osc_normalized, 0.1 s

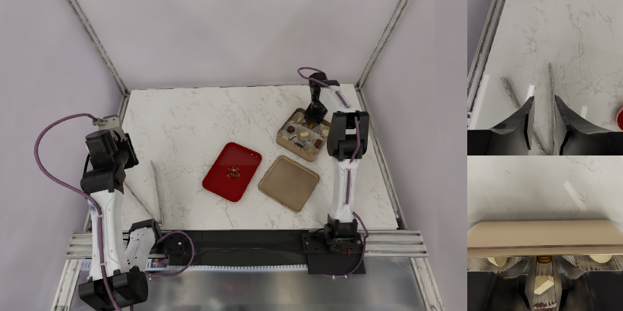R 498 -309 32, 25 -22 -94, -61 -79 2, 18. L 237 365 234, 79 21 -58, 26 -97 0, 23. Camera -190 -5 945, 50 4 -86, 0 -100 -4

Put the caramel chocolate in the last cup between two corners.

[0.000, 0.000, 0.000, 0.000, 0.000, 0.000, 0.85, 0.000, 0.000, 0.000, 0.000, 0.000, 0.000, 0.46]
